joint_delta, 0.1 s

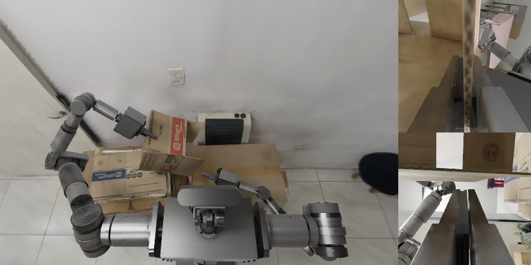R joints 100 -71 -124 -106 97 35 20, 289 12 367, 30 95 5, 2 4 -100, 0. L joints -150 -52 124 -108 -117 90 -61, 379 232 577, -26 -79 -56, 0 -57 82, 2. Camera -109 17 1438, 51 2 -86, 1 -100 -2

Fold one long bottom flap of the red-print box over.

R512452486499416499568500 L500500500500500500500498
